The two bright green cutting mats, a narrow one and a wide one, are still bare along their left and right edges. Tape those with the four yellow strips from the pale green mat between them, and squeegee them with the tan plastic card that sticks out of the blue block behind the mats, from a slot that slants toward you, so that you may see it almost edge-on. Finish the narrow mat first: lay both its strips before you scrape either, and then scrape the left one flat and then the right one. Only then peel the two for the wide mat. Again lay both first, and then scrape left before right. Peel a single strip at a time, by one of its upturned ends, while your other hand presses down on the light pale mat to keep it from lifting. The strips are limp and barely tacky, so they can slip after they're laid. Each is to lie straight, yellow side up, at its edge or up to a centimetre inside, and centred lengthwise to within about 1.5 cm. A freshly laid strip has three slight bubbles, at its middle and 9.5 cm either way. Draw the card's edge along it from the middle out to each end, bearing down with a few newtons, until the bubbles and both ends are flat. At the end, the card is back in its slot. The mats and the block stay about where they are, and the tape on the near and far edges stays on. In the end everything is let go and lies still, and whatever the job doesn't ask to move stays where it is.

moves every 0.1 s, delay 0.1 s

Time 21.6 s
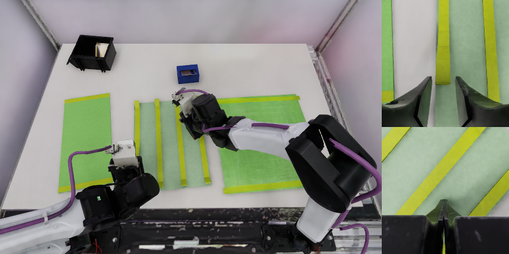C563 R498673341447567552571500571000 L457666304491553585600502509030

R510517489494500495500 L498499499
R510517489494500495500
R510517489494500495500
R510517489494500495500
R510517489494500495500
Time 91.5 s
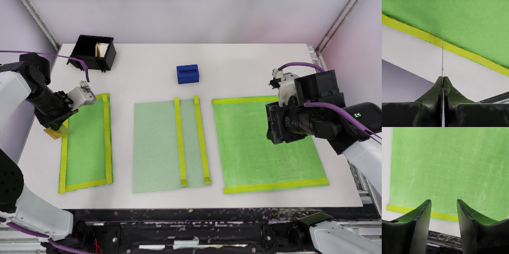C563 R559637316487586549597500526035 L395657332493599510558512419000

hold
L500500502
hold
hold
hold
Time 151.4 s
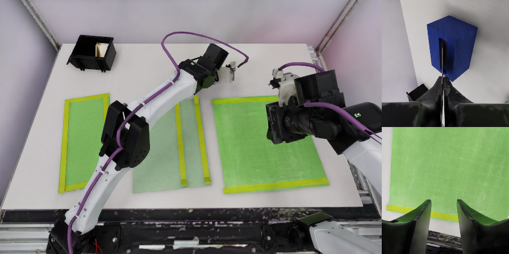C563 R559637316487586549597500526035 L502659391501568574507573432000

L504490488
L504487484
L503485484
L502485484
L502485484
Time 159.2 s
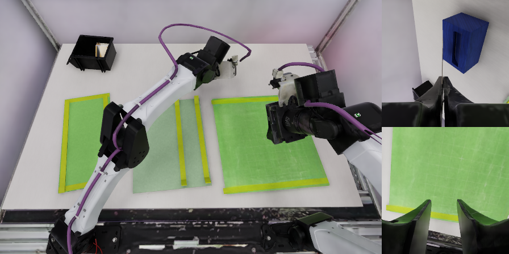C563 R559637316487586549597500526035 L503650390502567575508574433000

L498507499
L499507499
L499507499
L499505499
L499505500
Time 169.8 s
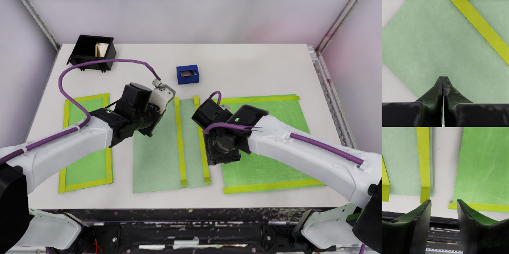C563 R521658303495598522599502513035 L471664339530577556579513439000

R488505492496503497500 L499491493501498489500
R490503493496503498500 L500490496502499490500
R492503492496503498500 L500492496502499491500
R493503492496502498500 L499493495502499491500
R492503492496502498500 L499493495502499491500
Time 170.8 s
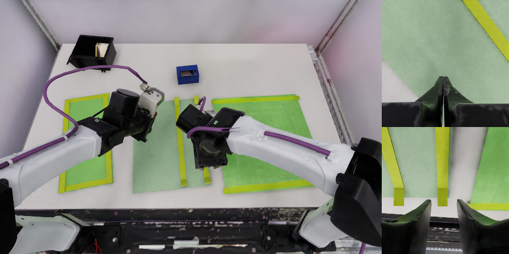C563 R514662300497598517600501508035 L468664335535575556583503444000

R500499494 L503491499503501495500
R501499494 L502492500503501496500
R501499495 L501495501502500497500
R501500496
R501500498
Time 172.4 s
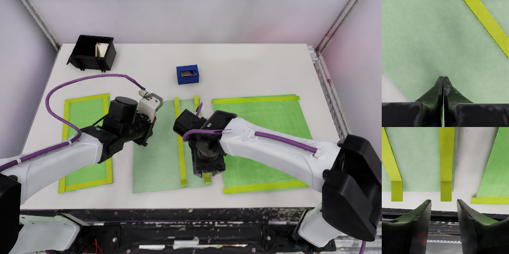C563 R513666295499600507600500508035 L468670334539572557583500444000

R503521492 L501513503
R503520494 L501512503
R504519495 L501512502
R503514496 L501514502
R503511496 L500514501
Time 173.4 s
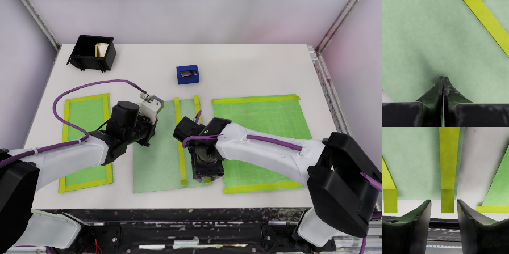C563 R513672293499600504600501508035 L470673337541568561583501444000

R502503498 L496517492495501503500
L496517492495500503500
L496517492495501503500
L496517491495500504500
L495517490494500504500
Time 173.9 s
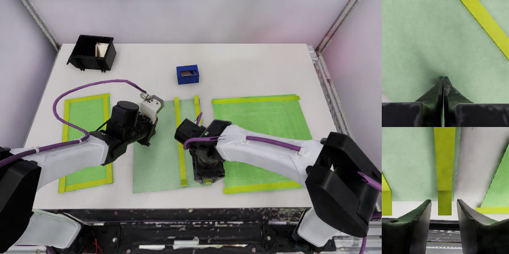C563 R514673292499600503600500508035 L470673337542567561582501443000

L494516489494500504500
L494516489493500504500
L494516489493500504500
R501500499500500500471 L494516489493500504500
R501500499500500500471 L494516489493500504500
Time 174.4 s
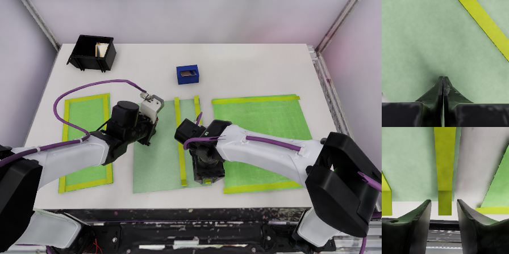C563 R514673292500600503600500508031 L470673338542567562582501443000

R501500499500500500480 L494516489493500504500
R500500500500500500491 L494516488493500504500
R500500500500500500491 L494516489493500504500
R500500500500500500491 L494516489493500504500
R500495500 L494516488493500504500
R500490500 L494516489493500504500
R500480503503499500490 L494516488493500504500
R499470507506499501490 L494516489493500504500
R498452516513499502490 L494516488493500504500
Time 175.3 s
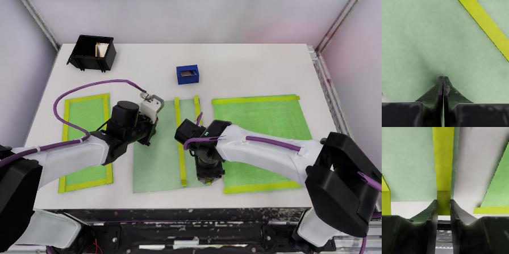C563 R514673292500600503600500507016 L470673338542567562582501443000

R497437525520499502490 L494516489493500504500
R496428537526499502490 L494516489493500504500
R497426541528499502490 L494516488493500504500
R497429548530499502490 L494516488493500504500
R497431555531499503490 L494516488493500504500
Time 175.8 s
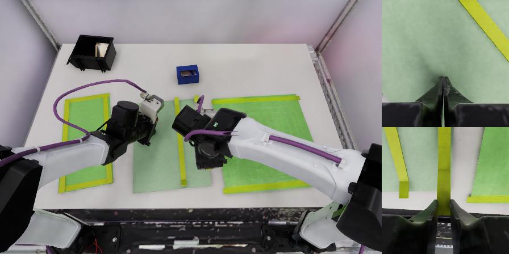C563 R513655301498597524600500507016 L470673338542567562582501443000

R496431559532499503490 L494516489493500504500
R496428563533499503490 L494516489493500504500
R498442549527500503490 L494516489493500504500
R498437552528500504490 L494516488493500504500
R500436555530501504490 L494516489493500504500
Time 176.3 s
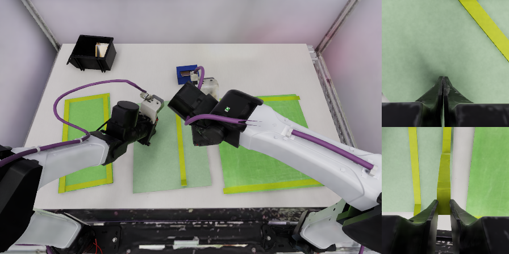C563 R511638316496586550600499510016 L470673338542567562582501443000

R500443548526501503490 L494516488493500504500
R499437556527502504490 L494516489493500504500
R499435561527502504490 L494516489493500504500
R500443553523502504490 L494516488493500504500
R499444560523502503490 L494516489493500504500
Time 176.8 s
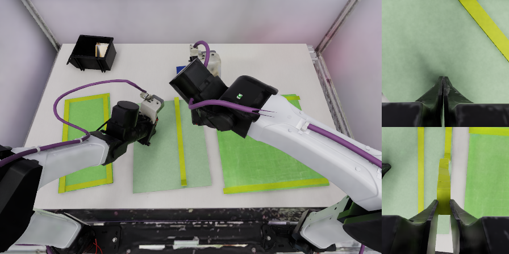C563 R510624330493573568599500511016 L470673338542567562582501443000

R497445564522502502490 L494516489493500504500
R495447555520502502490 L494516489493500504500
R499437551521502504490 L494516488493500504500
R507436541518503504490 L494516488493500504500
R516439536514503502490 L494516489493500504500
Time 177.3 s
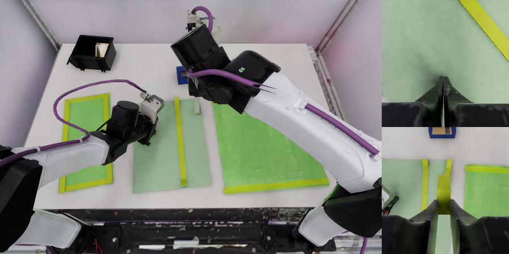C563 R508615344492564576599500511016 L470673338542567562582501443000

R524444533511503500490 L494516489493500504500
R537462524507503498490 L494516489493500504500
R543476517505501497490 L494516489493500504500
R548486513503500498490 L494516488493500504500
R552484510504500499490 L494516489493500504500
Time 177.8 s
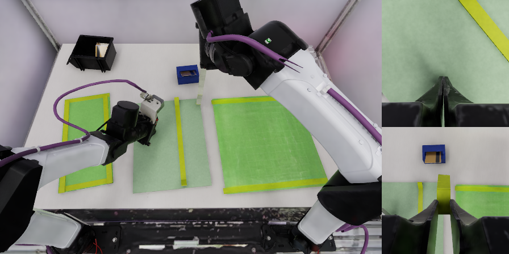C563 R514600354493556582600501508016 L470673338542567562582501443000

R543474509507499502490 L494516488493500504500
R542469510509499503490 L494516488493500504500
R541470511510498503490 L494516488493500504500
R545475512509498503490 L494516489493500504500
R536476511509498502490 L494516489493500504500
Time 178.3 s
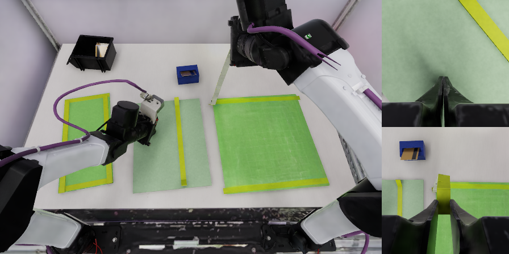C563 R533602356495559580600499507016 L470673338542567562582501443000

R535475512509498502490 L494516488493500504500
R534474512510497502490 L494516488493500504500
R541475512509497502490 L494516488493500504500
R539475511509498501490 L494516488493500504500
R539473511510498501490 L494516488493500504500
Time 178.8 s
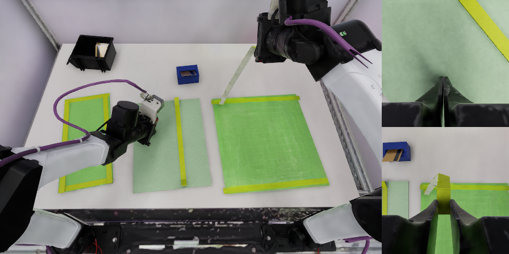C563 R549602359495560580600501506016 L470673338542567562582501443000

R537474511510497500490 L494516489493500504500
R542476511510497500490 L494516488493500504500
R538475511510498500490 L494516488493500504500
R539475510510498500490 L494516488493500504500
R537474510510497499490 L494516488493500504500
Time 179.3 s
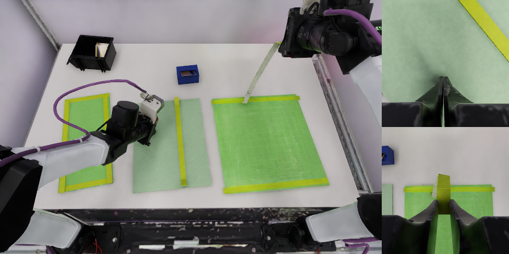C563 R565602362496560580600502504016 L470673338542567562582501443000

R542473511510497499490 L494516489493500504500
R537473511510497499490 L494516488493500504500
R538473512510497498490 L494516489493500504500
R538473514511496498490 L494516489493500504500
R539473516510496498490 L494516488493500504500
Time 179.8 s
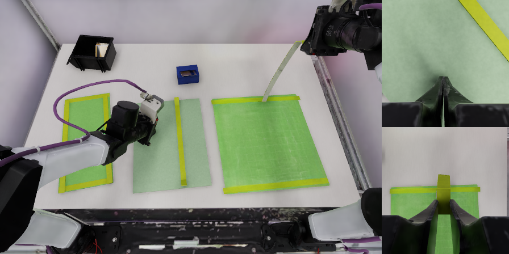C563 R579602363495559580600503504016 L470673338542567562582501443000

R543475517510497497490 L494516488493500504500
R539476517509497497490 L494516488493500504500
R532478514508496497490 L494516489493500504500
R522478511508496497490 L494516489493500504500
R519479509508497497490 L494516489493500504500
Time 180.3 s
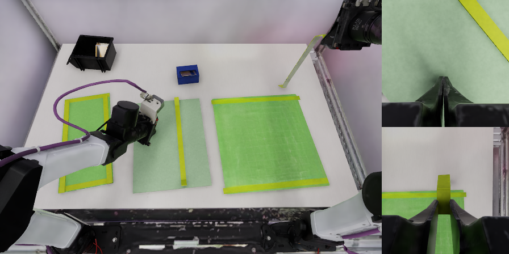C563 R592600366495557582600504504016 L470673338542567562582501443000

R517480507507497497490 L494516488493500504500
R519479508507498497490 L494516489493500504500
R520480508507499497490 L494516489493500504500
R517481508507499496490 L494516488493500504500
R515481507507498496490 L494516489493500504500
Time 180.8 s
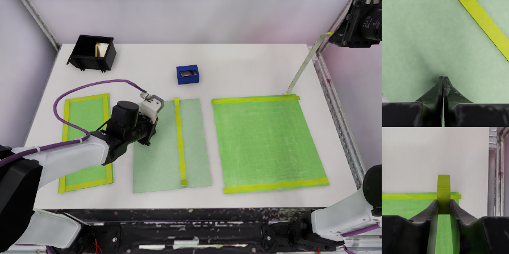C563 R597600367494557582600505505016 L470673338542567562582501443000

R515480507507498496490 L494516488493500504500
R517480507507499497490 L494516488493500504500
R516480507507499497490 L494516489493500504500
R513481506507499497490 L494516489493500504500
R510481506507499496490 L494516488493500504500
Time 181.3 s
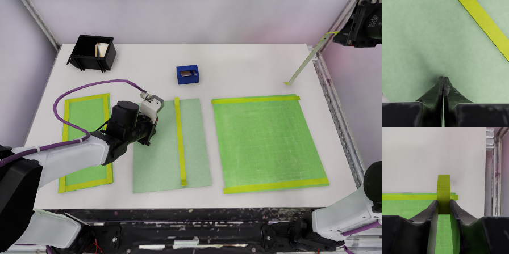C563 R600600368493557582600505505016 L470673338542567562582501443000

R509481505507499496490 L494516489493500504500
R509481505507499496490 L494516489493500504500
R509481505506499496490 L494516488493500504500
R508481505506499496490 L494516488493500504500
R508482505506499497490 L494516489493500504500
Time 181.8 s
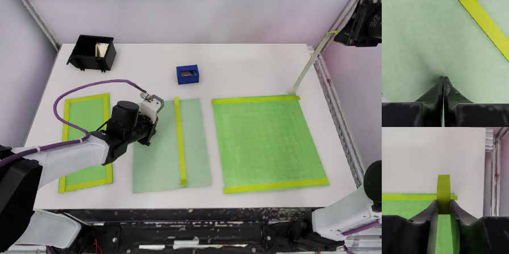C563 R600599368493556582600504506016 L470673338542567562582501443000

R505489503504499498490 L494516488493500504500
R502495503 L494516489493500504500
R501497503 L494516488493500504500
R500497503 L494516489493500504500
R500497503 L494516488493500504500
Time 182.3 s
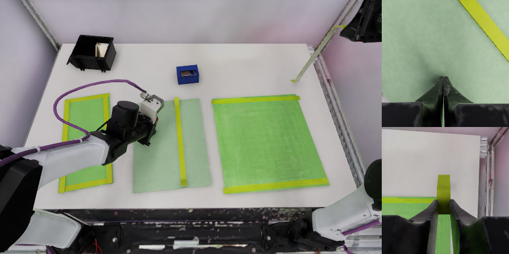C563 R602596369494553585600501507016 L470673338542567562582501443000

R500498502 L494516489493500504500
L494516489493500504500
L494516489493500504500
L494516489493500504500
L494516488493500504500
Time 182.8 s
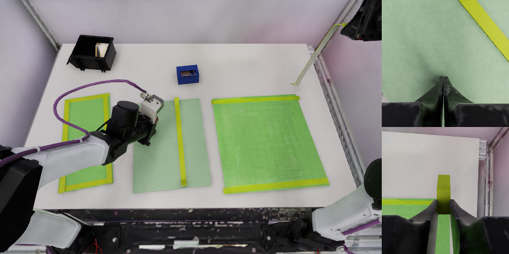C563 R603595369494552585600501507016 L470673338542567562582501443000

L494516488493500504500
R501509498 L494516488493500504500
R502518496 L494516489493500504500
R502526491 L494516489493500504500
R502528484 L494516489493500504500
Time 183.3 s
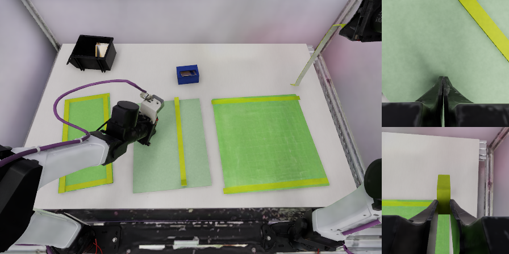C563 R603598370493553585600501507016 L470673338542567562582501443000

R503516473500501499490 L494516488493500504500
R503505465502500498490 L494516489493500504500
R503504458501500498490 L494516489493500504500
R502510454499500498490 L494516488493500504500
R501512463 L494516488493500504500
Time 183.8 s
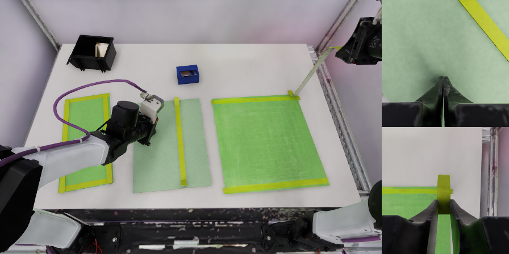C563 R605607360494556583600502505016 L470673338542567562582501443000

R500520464496499499490 L494516489493500504500
R500525463495498499490 L494516489493500504500
R500528461494498499490 L494516488493500504500
R500529458494499499490 L494516488493500504500
R498529459495498499490 L494516488493500504500
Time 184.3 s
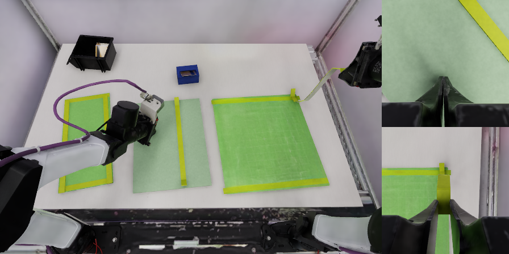C563 R606615348495559580600501505016 L470673338542567562582501443000

R498534457494498500490 L494516489493500504500
R497526468495498500490 L494516489493500504500
R498527470495498500490 L494516488493500504500
R497529468495498500490 L494516488493500504500
R497538460493498500490 L494516488493500504500
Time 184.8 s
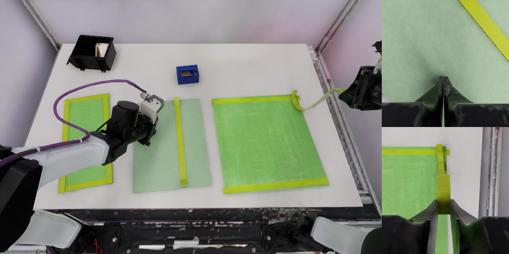C563 R607623336496563577600501505016 L470673338542567562582501443000

R497530467494499500490 L494516488493500504500
R496529469494498500490 L494516488493500504500
R495532469494498501490 L494516488493500504500
R496542462492498501490 L494516489493500504500
R496533469493498501490 L494516489493500504500
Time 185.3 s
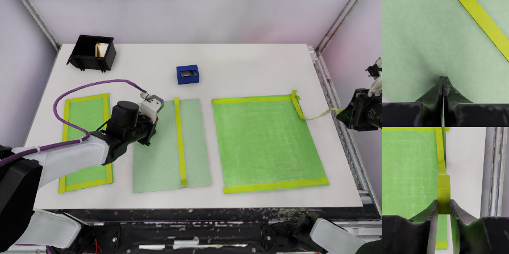C563 R608634326497568573600500504016 L470673338542567562582501443000

R495533471493498501490 L494516489493500504500
R494535472492497501490 L494516488493500504500
R494545465490498502490 L494516488493500504500
R494536471492498502490 L494516488493500504500
R494537474492498501490 L494516489493500504500
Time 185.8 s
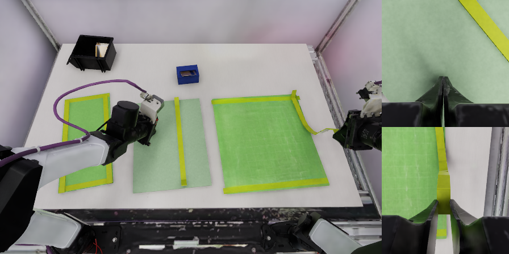C563 R609644317497573568600500504016 L470673338542567562582501443000

R494538475491498500490 L494516488493500504500
R493544473490498501490 L494516488493500504500
R495546469488499501490 L494516489493500504500
R497542470487500500490 L494516488493500504500
R497540471486500500490 L494516488493500504500
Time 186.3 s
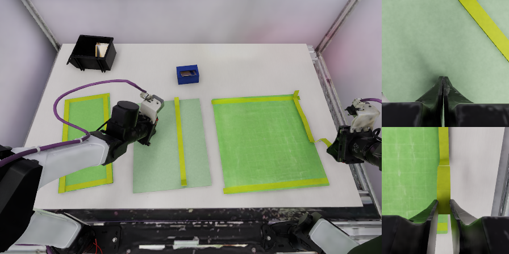C563 R609657310496579562600500506016 L470673338542567562582501443000

R496531477489500501490 L494516488493500504500
R496527476490500501490 L494516488493500504500
R496523475491500501490 L494516488493500504500
R495523474491500502490 L494516488493500504500
R493522475491500502490 L494516488493500504500
